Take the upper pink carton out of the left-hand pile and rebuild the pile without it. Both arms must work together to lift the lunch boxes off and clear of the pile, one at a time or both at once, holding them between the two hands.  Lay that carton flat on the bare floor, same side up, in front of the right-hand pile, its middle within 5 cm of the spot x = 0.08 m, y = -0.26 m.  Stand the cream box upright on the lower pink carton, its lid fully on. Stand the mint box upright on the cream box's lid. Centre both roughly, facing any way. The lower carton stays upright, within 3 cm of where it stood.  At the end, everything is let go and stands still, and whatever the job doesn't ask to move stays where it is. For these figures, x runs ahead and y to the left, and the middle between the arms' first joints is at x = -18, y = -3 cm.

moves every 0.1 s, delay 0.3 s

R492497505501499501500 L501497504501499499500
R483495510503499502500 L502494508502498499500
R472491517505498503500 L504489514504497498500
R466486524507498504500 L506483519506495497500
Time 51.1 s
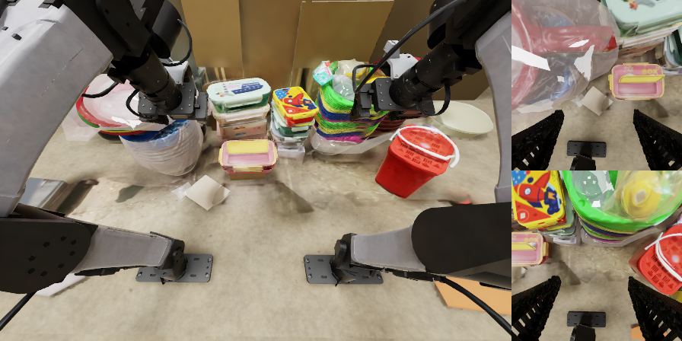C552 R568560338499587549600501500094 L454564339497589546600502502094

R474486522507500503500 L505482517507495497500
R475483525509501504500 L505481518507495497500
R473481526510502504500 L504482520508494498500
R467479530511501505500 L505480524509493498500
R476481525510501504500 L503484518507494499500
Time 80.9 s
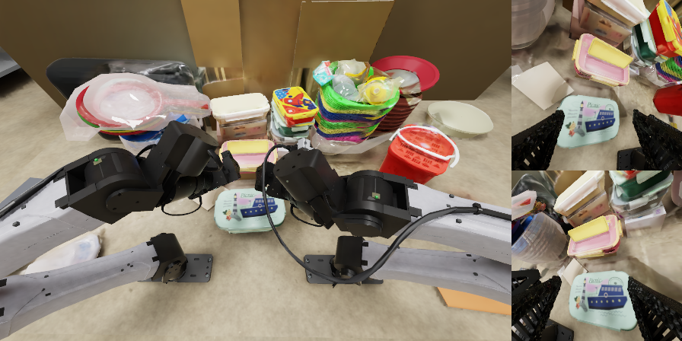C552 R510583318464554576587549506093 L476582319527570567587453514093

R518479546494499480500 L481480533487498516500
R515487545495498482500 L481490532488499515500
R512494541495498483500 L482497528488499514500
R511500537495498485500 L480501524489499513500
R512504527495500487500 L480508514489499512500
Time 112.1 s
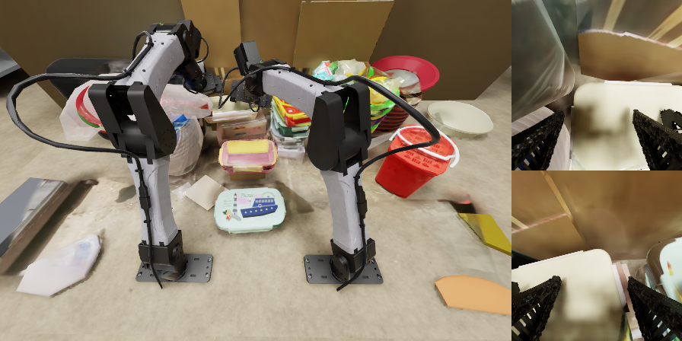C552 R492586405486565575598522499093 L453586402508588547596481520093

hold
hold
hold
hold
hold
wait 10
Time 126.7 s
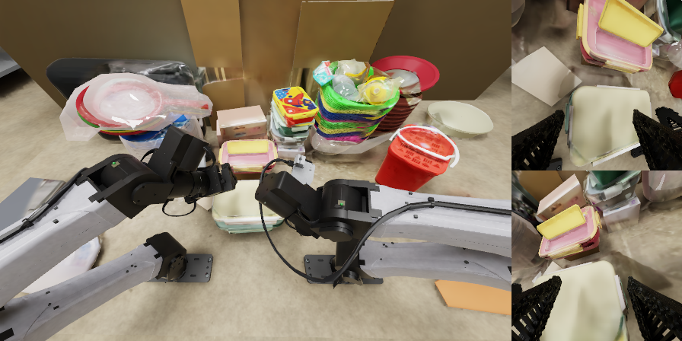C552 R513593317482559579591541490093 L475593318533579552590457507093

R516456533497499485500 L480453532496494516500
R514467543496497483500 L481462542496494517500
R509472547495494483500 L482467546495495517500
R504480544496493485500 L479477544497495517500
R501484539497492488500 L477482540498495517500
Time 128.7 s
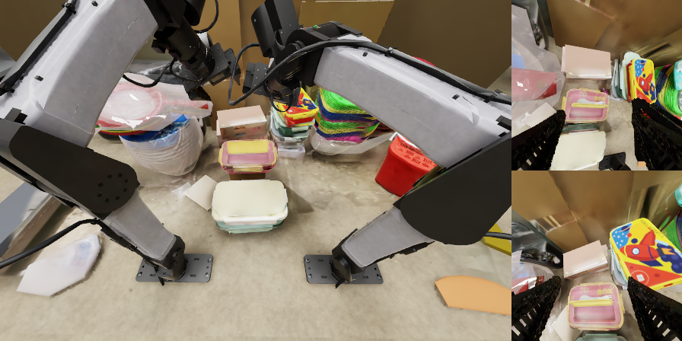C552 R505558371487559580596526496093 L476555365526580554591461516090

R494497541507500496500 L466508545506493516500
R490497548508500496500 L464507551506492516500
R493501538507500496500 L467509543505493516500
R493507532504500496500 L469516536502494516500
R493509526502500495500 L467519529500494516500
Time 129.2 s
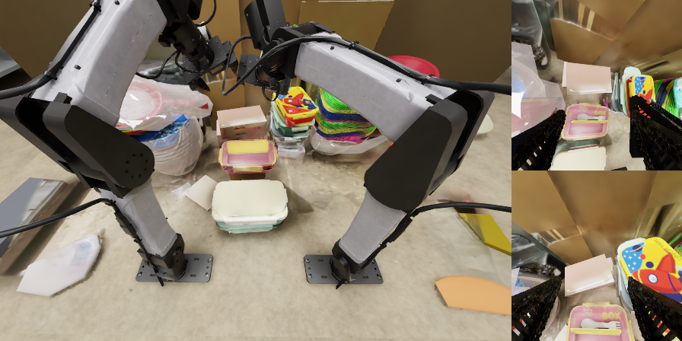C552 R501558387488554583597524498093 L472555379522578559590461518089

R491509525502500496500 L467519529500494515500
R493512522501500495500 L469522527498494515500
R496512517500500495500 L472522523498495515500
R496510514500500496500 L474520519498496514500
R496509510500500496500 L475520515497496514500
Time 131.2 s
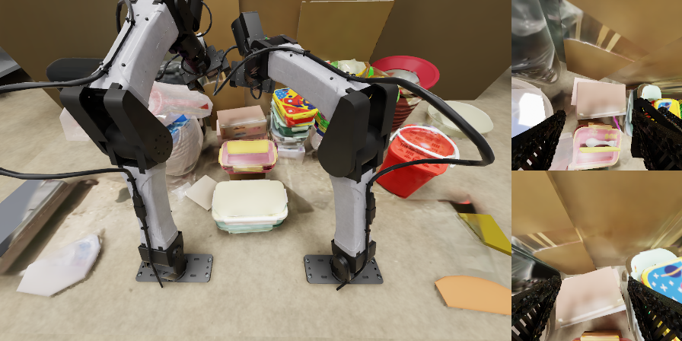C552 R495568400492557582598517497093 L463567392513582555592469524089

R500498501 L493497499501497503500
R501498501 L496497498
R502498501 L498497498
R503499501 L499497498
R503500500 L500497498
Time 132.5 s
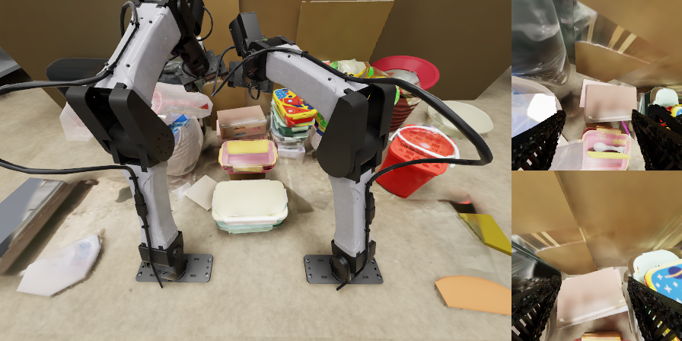C552 R493567400491556582598518499093 L460567393507583555593475527089

R503500500 L501497499
R502499499 L501498499
L500498499
L500498499
hold
hold
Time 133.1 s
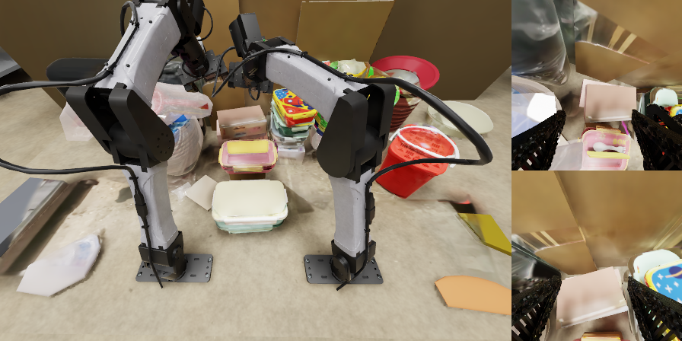C552 R493568400491556582598517499093 L460567392507583555593475527089

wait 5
R503504507500502498500 L500505507
R505509515500504496500 L500510513500499501500
R506517527500507493500 L499519523501497503500
R507527538500509490500 L498528532501496505500
R508535537498509489500 L498532535500496505500
R509547531495508488500 L499544533496497504500
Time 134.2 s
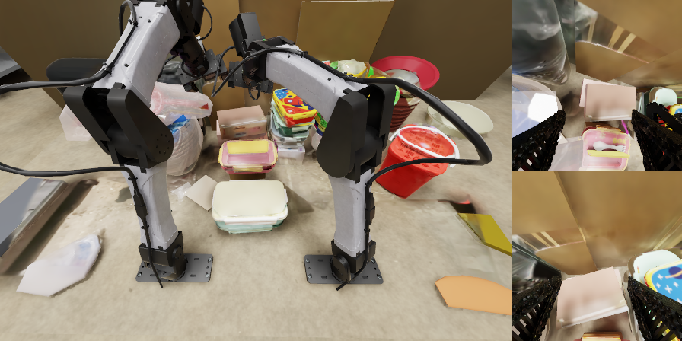C552 R493566401492555583598518498093 L460567392506583556593475527089

R509549527494506489500 L499547529494497503500
R507541522495505491500 L499538525496498502500
R506543518494503493500 L499538519495499499500
R505544513493502494500 L499537514494500498500
R504543511493502495500 L500538511493501497500
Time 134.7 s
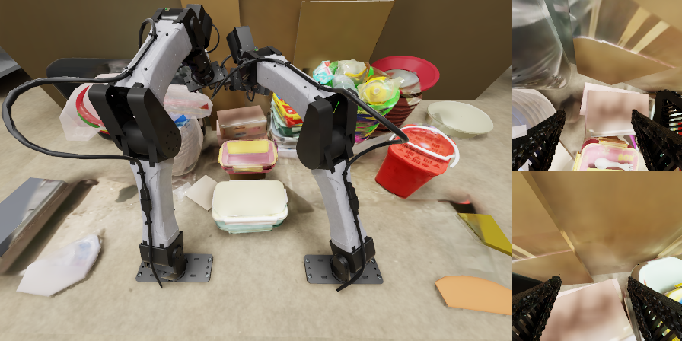C552 R494578413502557582599511490093 L460579399502586551593480530089

R503543509494501496500 L501542508492501496500
R502540507494501497500 L500544507492501495500
R502537506495501497500 L499540506493501495500
R501534507496501498500 L500530507495501495500
R500535507496501498500 L500524508497501495500
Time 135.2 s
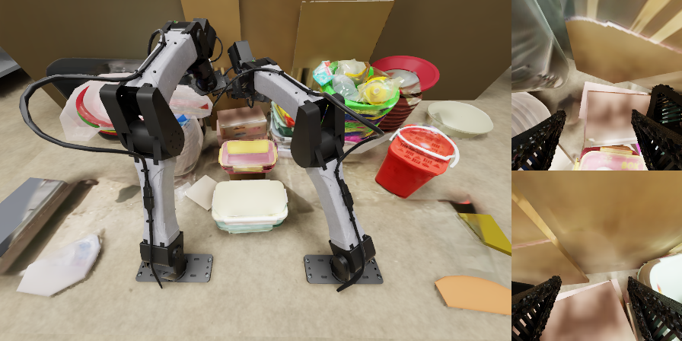C552 R495587415505561579599507489093 L460589399504589545593481531089

R500535508496500498500 L501522508498501495500
R500536508496500499500 L500524506497500496500
R500538508496501499500 L499522505497500496500
R500538508496501499500 L499518506498500496500
R499533508496501499500 L499515505499500496500
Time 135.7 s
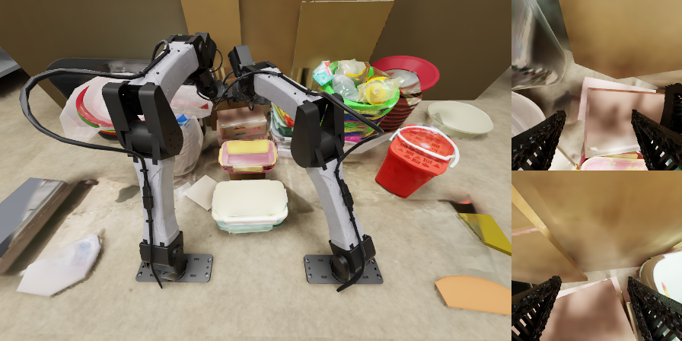C552 R495589415505562578599506489093 L461594399507591541593479531089

R499531507497501499500 L498512506499500497500
R500529507497501499500 L498509506500500497500
R500526507497501499500 L498505506
R500525506 L498505506
R500525507 L498505505
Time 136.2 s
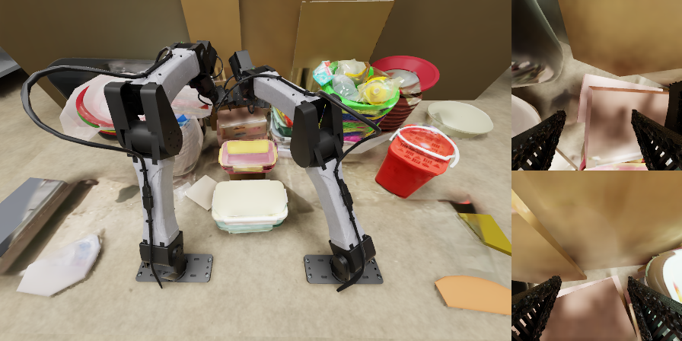C552 R495593415505564577599506489093 L461597399508591540593478531089

R500521506 L498504505
R500510504 L500505503
R500502502 L501505502
L501505501
L501506500
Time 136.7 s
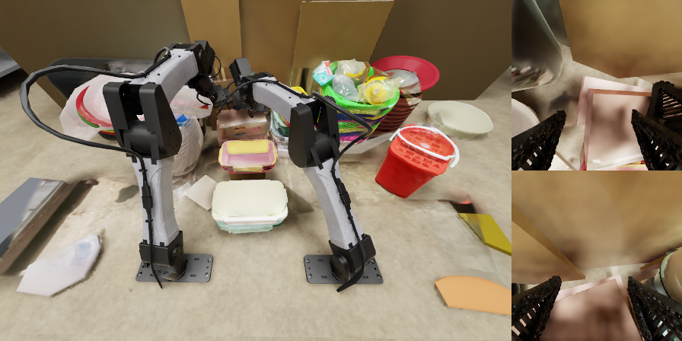C552 R495599416506565576599505488093 L460597400510591541592476531089

L500505500
R501501498 L500505500
R501500498 L500505500
R501501498 L500505500
R501501498 L500504500
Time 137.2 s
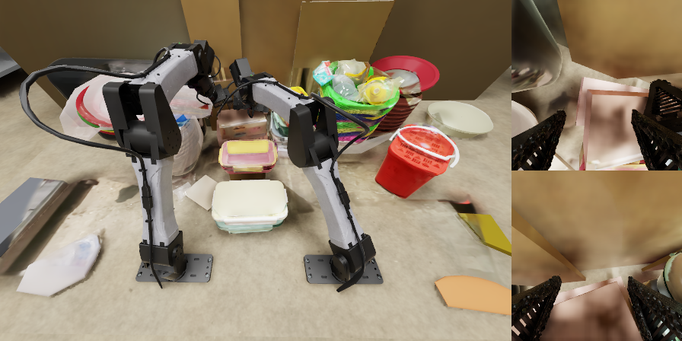C552 R495599417506565576599505488093 L460597400511591541592475531089

R501501498 L500502500
R501501498
R501501498
R501501498
R501501498
R501501498
R501501498
R501501498
R501501498
R501501498
R495502496499498500500 L499500499500500499485
R488502494498496501500 L498500499501500497485
R483503492498493502500 L497500498501500496481
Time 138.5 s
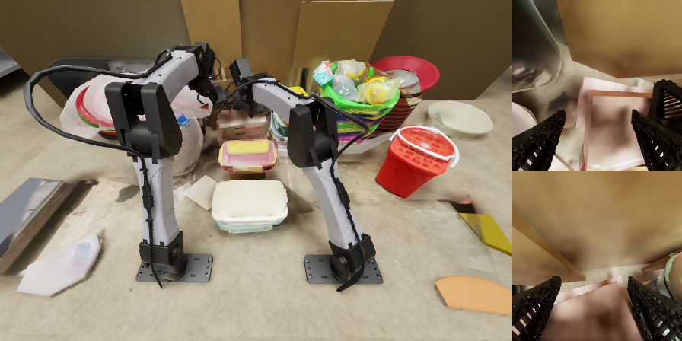C552 R495599417506565576599505488093 L460599400511591540592476531089

R480503491498492502500 L497499498502500495489
R478503491497492502500 L497495499503500495494
R477503490497491502500 L494494497502499497500
R475503489497490502500 L494494497
R472503488496489502500 L494493497
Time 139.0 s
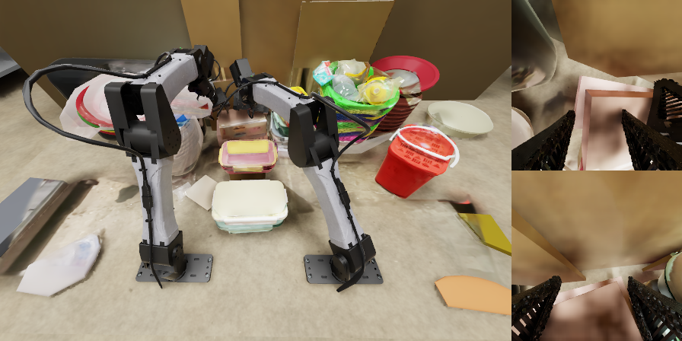C552 R495599417505565576599506488093 L461601400516590540591470530064

R472504488496489502500 L494493497
R475503489497490502500 L494493497
R478503490497491501500 L494493497
R481503491497492501500 L494493497
R481503491497492501500 L495494497
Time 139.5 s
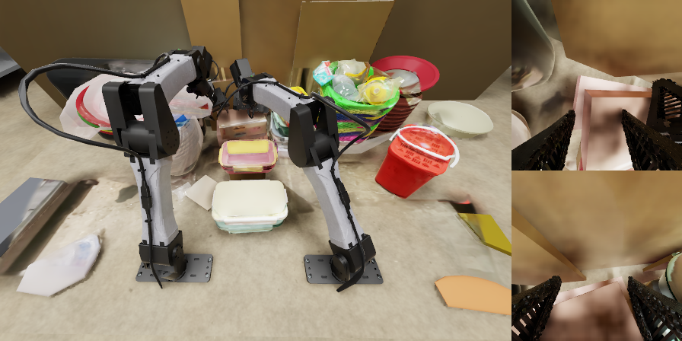C552 R494599417505565576599506489093 L461601400518590540590469530064

R481503491497492501500 L495494497
R481503491497492501500 L498494498
R481503491497492501500 L499494499
R481503491497492500500 L499495499
R481502491497492500500 L499495499
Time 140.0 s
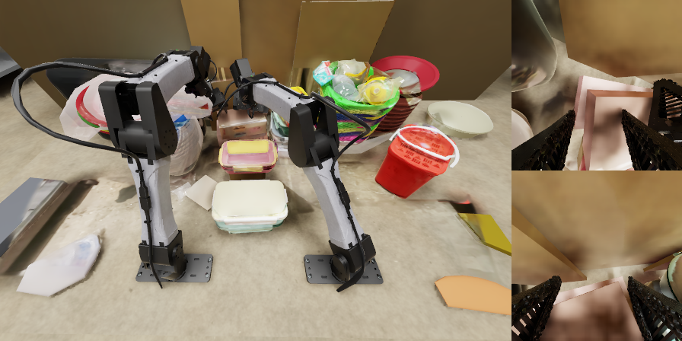C552 R494599417504565576599506489093 L460601400518590540590469531064

R481502491497492500500 L499495499
R482502491497492500500 L499496500
R482501492498493500500 L499497500
R483501492498493500500 L499498501
R483501492498493501500 L500498501
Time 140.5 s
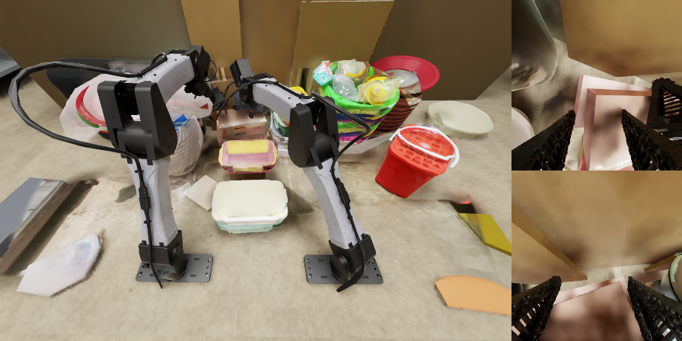C552 R494599417503565576599507490093 L460600399517590540590469531064

R483501492498494501500 L500498501
R483502492498494500500 L501498501
R483502492498494500500 L501499501
R483501492498494500500
R483501492498494501500
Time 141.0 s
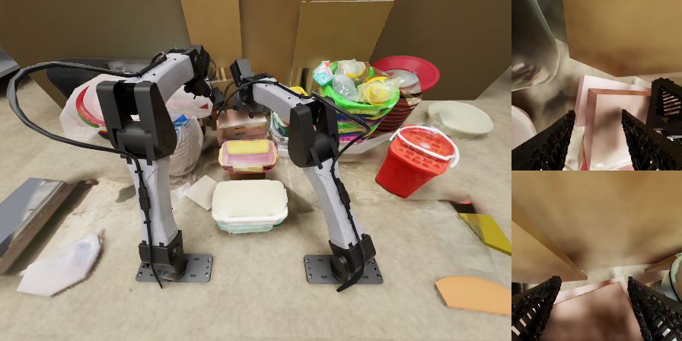C552 R494599417503565576599507490093 L460599399517590541590469531064

R484501493498494501500
R483501493498494501500 L501499501
R483501493498494501500
R484501493498494501500
R484501493498494501500
R484501493498494500500
R484501493498494501500
R484501493498494501500
R484501493498494501500
R487489497502497504500
R489478501506500507500
R492467505509503510500
R495456509512506513500
R493451509513507517500
R491445509515508520500
R490451508513508520500
R490457507512507518500
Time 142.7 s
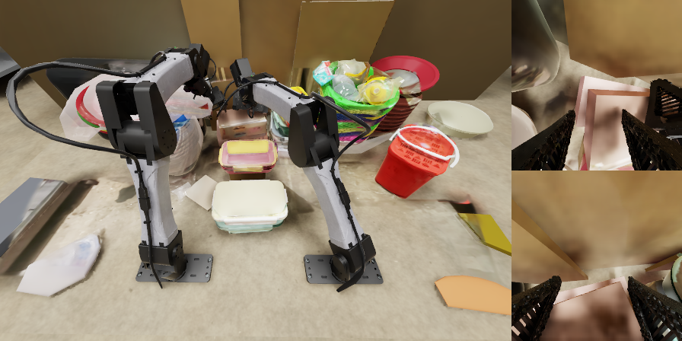C552 R494599417502565576599509489093 L459599400516590541590469531064

R490464506510506514500
R491470505508504512500
R491475503507503510500
R491480502506503509500
R491485501504502508500
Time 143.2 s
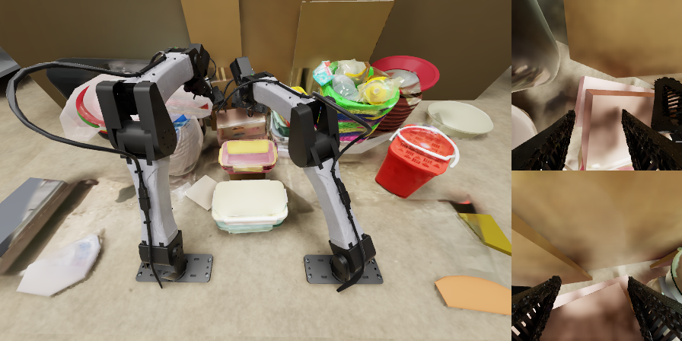C552 R493598417501565576598516485093 L459599400516590541590469531064

R491489500503502507500
R491490500503502507500
R491493499502502506500
R491496498501502506500
R492498497500502505500
R492501497499502505500
R492504496499501504500
R492506495498501504500
R492506495498501504500
R492506495498501504500
R492506495498501504500
R492506495498501504500
R492506495498501504500
R492506495498501504500
R492505495498501504500
R492506495498501504500
R489503495499499504500
R486501495499497504500
R484499495499496504500
R482498495500495504500
R483497495500496504500
R483497496500496505500
R483497496500497505500
R484497496500497506500
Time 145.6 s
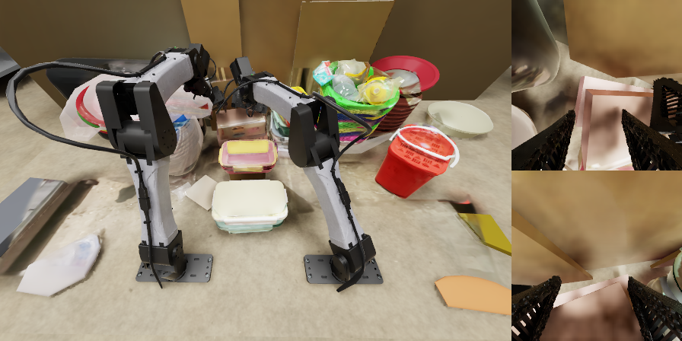C552 R493599417500566575598515487093 L459599400516590541590469531064

R483497496500498506500
R483497496500498506500
R484497496500498506500
R484496496500498506500
R476482499505496510500
R468469502509494513500
R467466502510494514500
R467463503511494514500
R470464503511496513500
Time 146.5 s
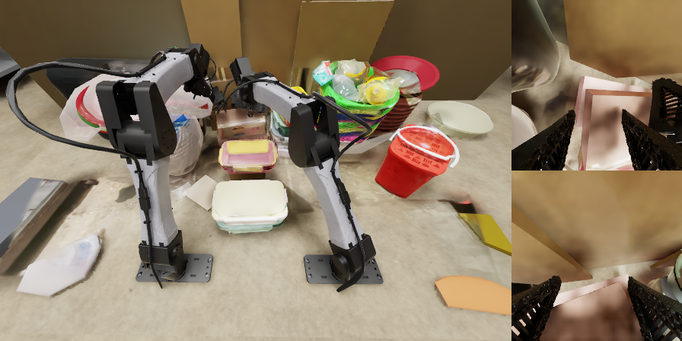C552 R492599416499566575598515488093 L459599400516590541590469531064

R476465504510497512500
R481468504509499510500
R485471504509500509500
R488475504508501508500
R490479503506501507500
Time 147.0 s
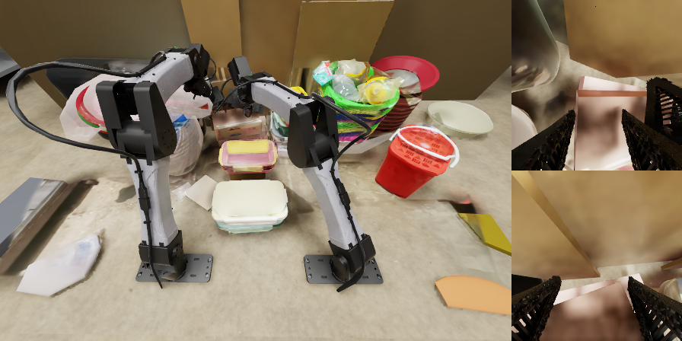C552 R488598416493566575598519493093 L459599400516590541590469531064

R492483503505502506500
R493486502504502505500
R494487502504502505500
R495490501503502504500
R496493500502503503500
R498495500501503503500
R499498499501503502500
R499498499500503502500
R499499499500503502500
R499498499501503502500
R499498499501503502500
R499498499500503502500
R499499499500503502500
R499498499501503502500
R499498499501503502500
R500499499500503501500
hold
R499499499
R503486502504501501500 L501501500
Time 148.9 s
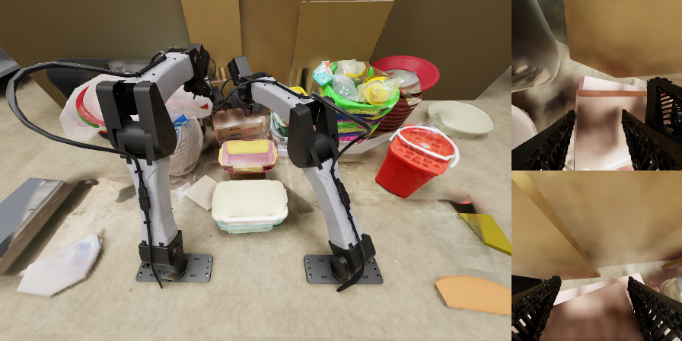C552 R488598416494565575598520491093 L459599400516590541590469531064

R508473505507501502500 L502501500
R512462508510501502500 L502501500
R516450512514501503500 L502501500
R517444511516501503500 L502501500
R519439509518501504500 L502501500
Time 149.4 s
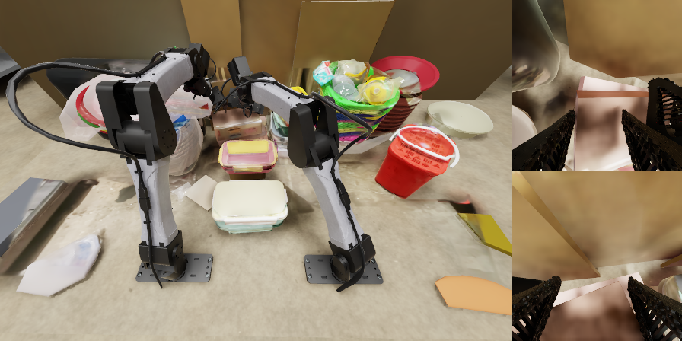C552 R489598415494566575597520490093 L459599400516590541590469531064

R518445502517500503500 L502501500
R516455495515498502500
R513466490514496501500
R510473488513494500500
R509475491513494500495
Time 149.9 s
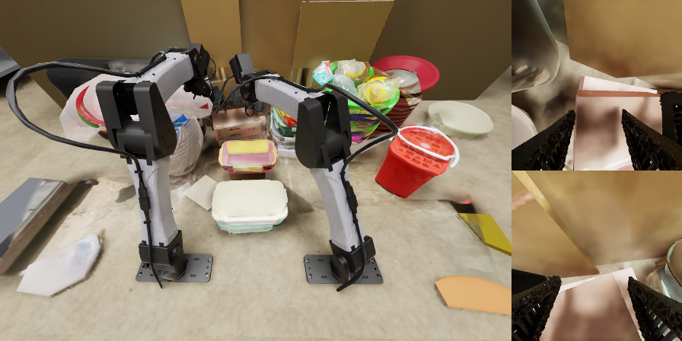C552 R491594408492564576597522492093 L459599400516590541590469531064

R509473495514494501495
R509467505515496502500
R508469509514497501500
R506474511513497501500
R507477511512497500500
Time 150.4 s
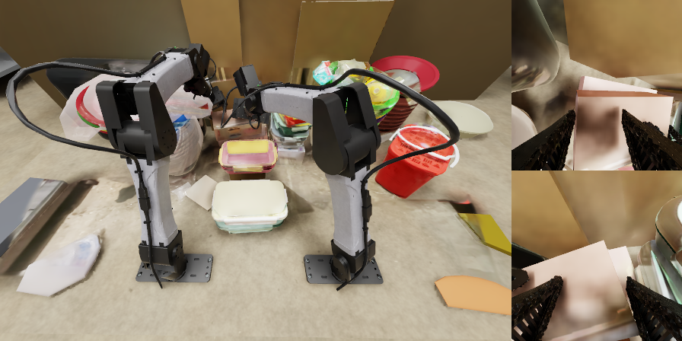C552 R493599398488566574598521497089 L459599400516590541590469531064

R507479511510497499500
R507482510508498498500
R507484510507498498500
R506487509506498498500
R506490508506497498500
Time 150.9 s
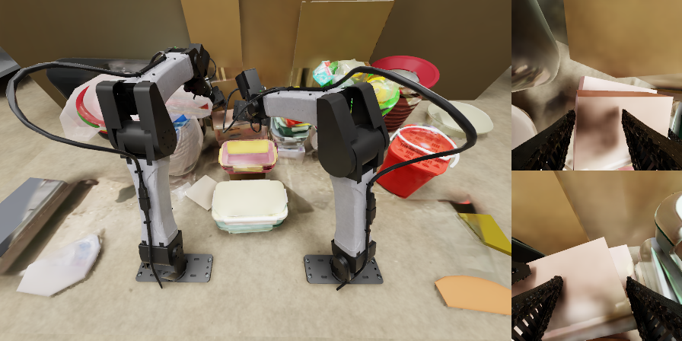C552 R492599398487564576598522499089 L459599400516590541590469531064

R506493508505497498500
R506493508505497497500
R506493508505497497500
R506493508505497497500
R506493508505497497500
R506492508505497497500
R506493508504497497500
R506493507504498498500
R506493506503498498500
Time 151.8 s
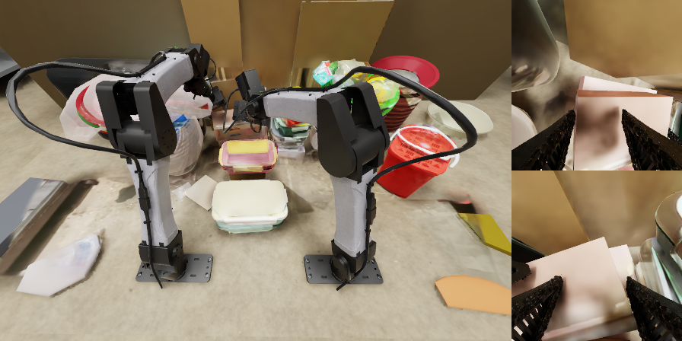C552 R492599398486563576598522499089 L460599400516590541590469531064

R505494506503499499500
R504494504
R503495503
R503495503
R503495503
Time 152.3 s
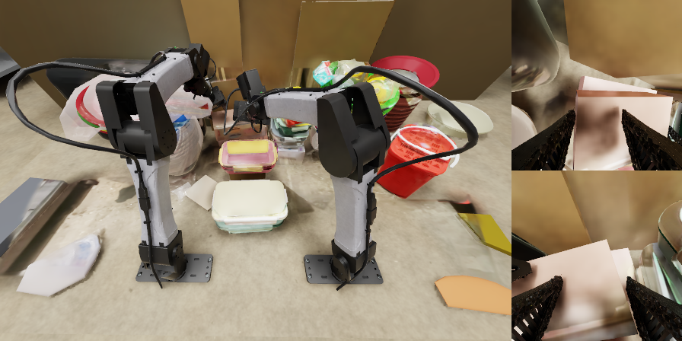C552 R492599398485562577598519504089 L460599400516590541590469531064

R503495502
R502495502
R502496502
R502496502
R502496502
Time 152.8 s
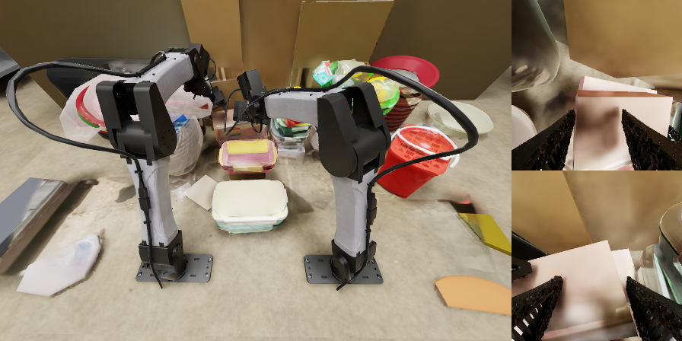C552 R492599399484562577598519505089 L460599400516589542590469531064

R502496502
R501496501
R500496501
R499496500
R499496500
R499497500
R499496500
R500496500
R500497501
R500497501
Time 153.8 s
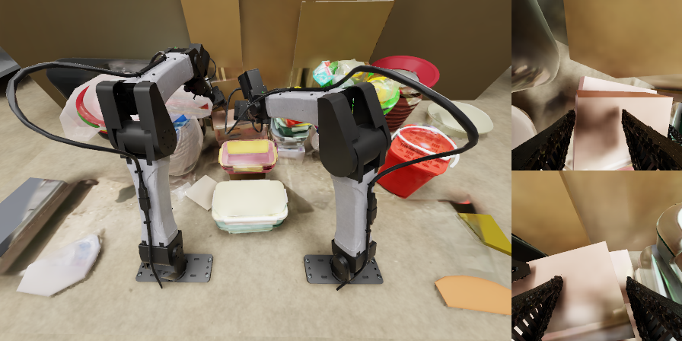C552 R493598399485562577598519504089 L460599400516589542590469531064

hold
hold
hold
R496499499500500506477 L505500500500501500500
R494500498500499509477 L510500500
R492501496500498512488 L512499501500502499500
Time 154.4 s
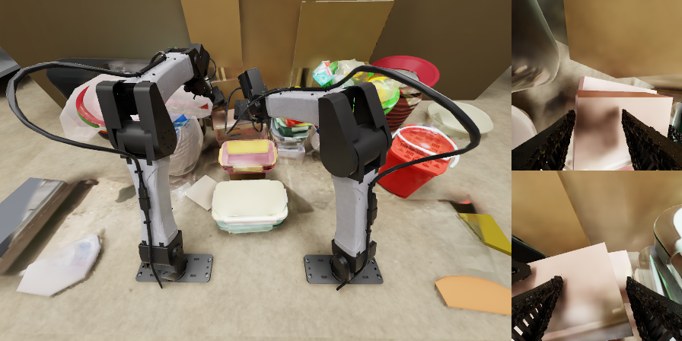C552 R493598399485561578598520504083 L460599400516589542590469531064

R491502496499497510500 L512499501
R488503495499495508500 L514499501501502498500
R485504495498494506500 L516498501501503497500
R484504494498493506500 L519498501501504496500
R481503493498492506500 L521498500501504496500
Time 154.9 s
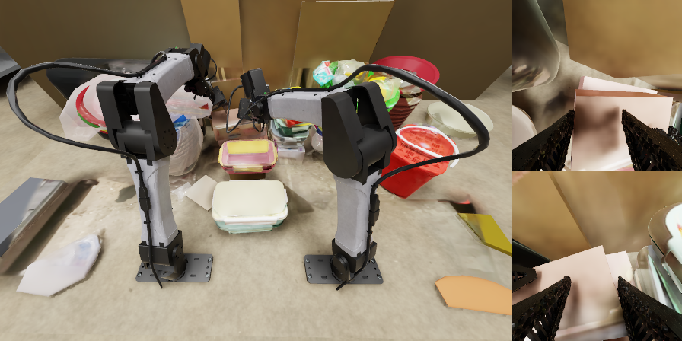C552 R494596399483559579596527501066 L460599400516590542590470531064

R480503493499492506500 L522497500501504495500
R480503493499492505500 L522498500501504495500
R481503493499492505500 L522498500501505495500
R481503493498492505500 L522498500501505495500
R481503493498492505500 L522498500501505495500
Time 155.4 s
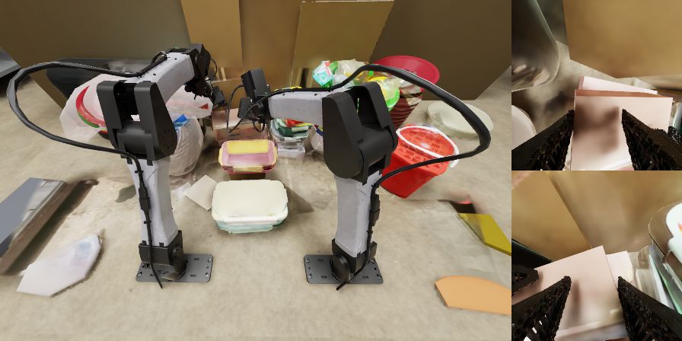C552 R494596399482558579596528501066 L460599400516590542590470532064

R481503493498492505500 L522497500501505495500
R481503493498492505500 L522497500501505495500
R482503494499493505500 L521498500501505495500
R482503494499493504500 L520498500501504496500
R482503494498493504500 L520498500501504496500
R483503494498493504500 L520497500501504495500
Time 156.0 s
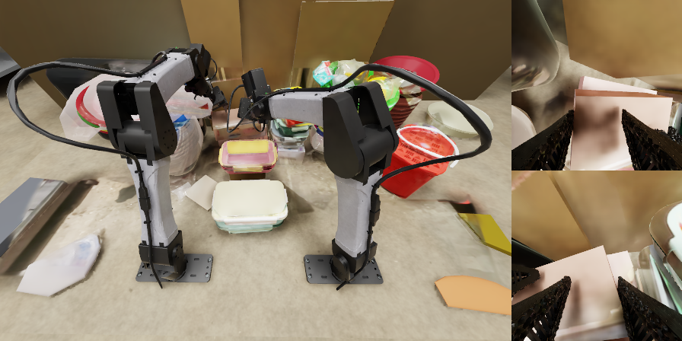C552 R493596399481558579596529502066 L460599400516590542590470532064

R482503494498493504500 L520497500500504495500
R482503494498493504500 L520498500500504495500
R480488496501492505500 L520496501500505494500
R478474497503492507500 L519495501500505493500
R478472497503491507500 L519495501500505493500
R478469497503492507500 L519490502500505493500
R479466498504492507500 L519486502501505493500
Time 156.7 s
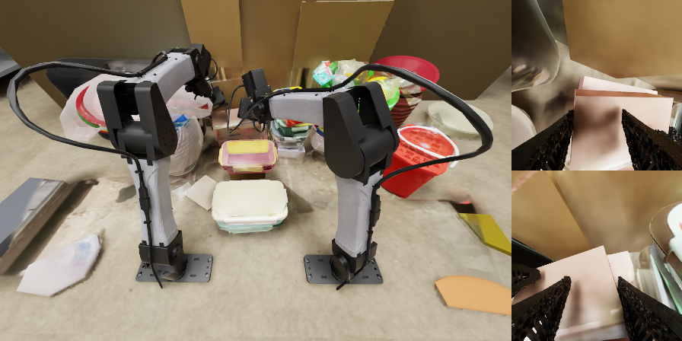C552 R493596399480558579596529503066 L460599400515590542590470532064

R479460499504492508500 L521479502501505492500
R478456498504491509500 L522471500502505491500
R478453499504491510500 L523465499502505490500
R478453498504491510500 L523464498502506490500
R478456496503491510500 L524466496501506489500
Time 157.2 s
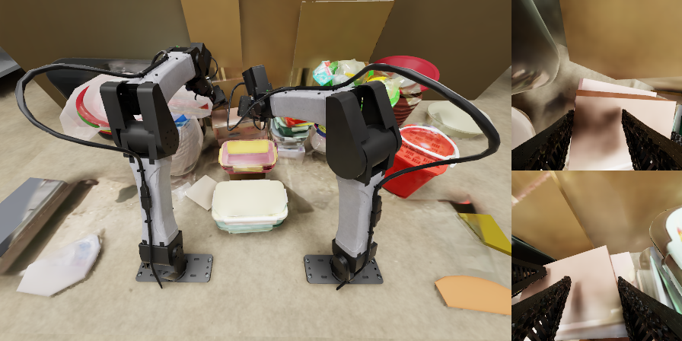C552 R493591399478557579595531504066 L460596402515589543590470531064

R477460495502491509500 L525469494500506489500
R477468494501491508500 L524478492499506489500
R477474494501491507500 L524485492498506489500
R477479493501491507500 L524491491498506490500
R477480494502492507500 L524491492498506490500
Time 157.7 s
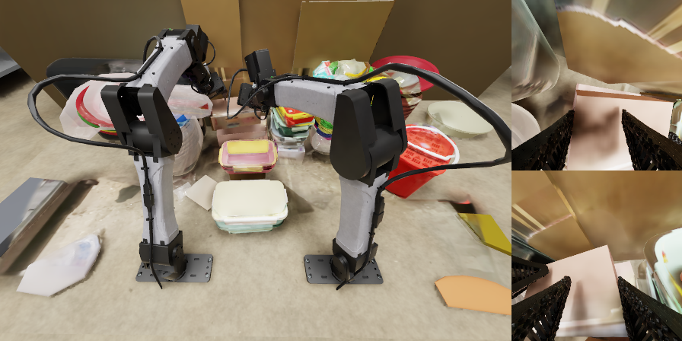C552 R493583401475555580594535505066 L460587404516587547590468530064

R477479495502492507500 L524490494499506490500
R477478495503492507500 L524489494499506489500
R477478495503492507500 L524489494499506489500
R477477496503492507500 L524488495500506489500
R477477496503492507500 L524488495500506490500
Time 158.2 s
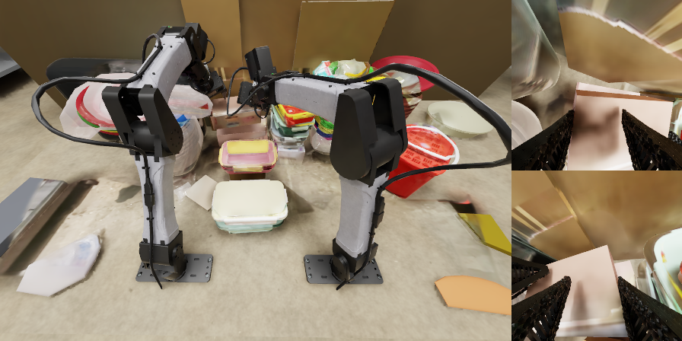C552 R493583400475556579594535505066 L460587403516588545590468530064

R477483495504492507500 L526473494505507489500
R477488495505493507500 L527458493511508488500
R480480495508494507500 L528453492514509490500
R483470496512495507500 L528446492516509492500
R483454495516495508500 L529429493521510493500
R482456496515495507500 L529434495520510493500
R483450495517495507500 L529431493521510494500
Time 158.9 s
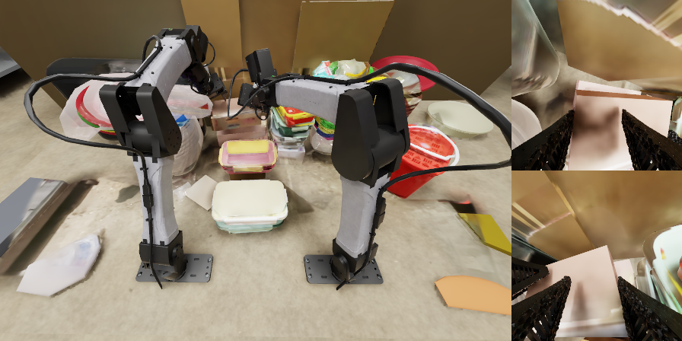C552 R494584399475555580593535505066 L461587401517587546590467530064

R482452495517494506500 L528430493521510494500
R482454494517494506500 L528428492521511495500
R481452493517493506500 L528424491522511495500
R480460494514493505500 L526433492519510495500
R479459494515493505500 L526428491521510495500
